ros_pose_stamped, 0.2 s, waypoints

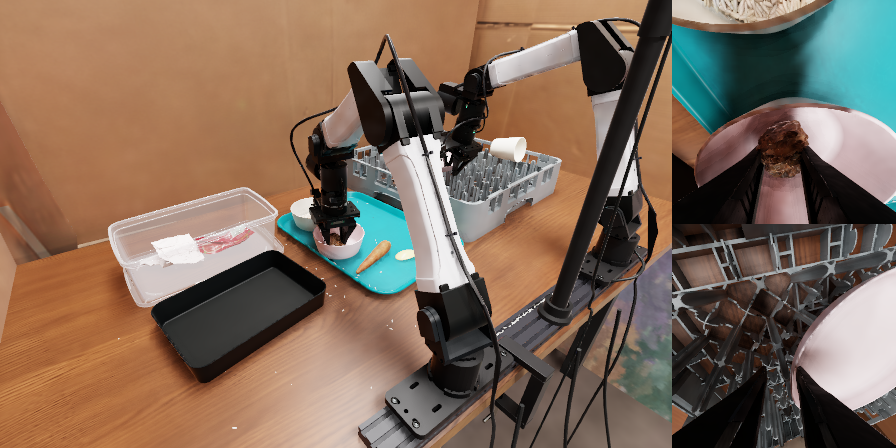R 412 -231 113, 22 -7 -97, 97 -13 23, 28. L 397 178 25, -1 0 -100, -28 -96 1, 34. Camera -173 564 475, 72 -49 -50, -57 -82 -1
right_pose: {position: {x: 0.4117, y: -0.2309, z: 0.1130}, orientation: {x: 0.748, y: 0.653, z: 0.060, w: 0.101}}
right_gripper: {position: 0.0282}
left_pose: {position: {x: 0.3974, y: 0.1783, z: 0.0250}, orientation: {x: 0.990, y: -0.143, z: -0.006, w: 0.003}}
left_gripper: {position: 0.0341}

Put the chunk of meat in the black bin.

right_pose: {position: {x: 0.4218, y: -0.2295, z: 0.1199}, orientation: {x: 0.747, y: 0.651, z: 0.076, w: 0.110}}
right_gripper: {position: 0.0283}
left_gripper: {position: 0.0000}
